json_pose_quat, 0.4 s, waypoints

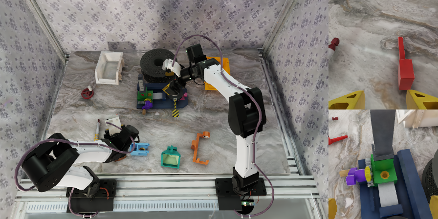R 425 -9 165, 12 80 -59, 99 -15 1, 80. L 259 230 33, 77 30 -56, 33 -94 -5, 33. Camera -161 -6 947, 49 1 -87, -1 -100 -1
{"right": {"position": [0.425, -0.009, 0.165], "rotation": [0.293, -0.674, -0.585, -0.345], "gripper": 0.080}, "left": {"position": [0.259, 0.230, 0.033], "rotation": [0.101, -0.872, -0.135, -0.460], "gripper": 0.033}}

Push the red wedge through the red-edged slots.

{"right": {"rotation": [0.293, -0.673, -0.584, -0.345]}, "left": {"position": [0.285, 0.218, 0.028], "rotation": [0.069, -0.876, -0.134, -0.458], "gripper": 0.032}}
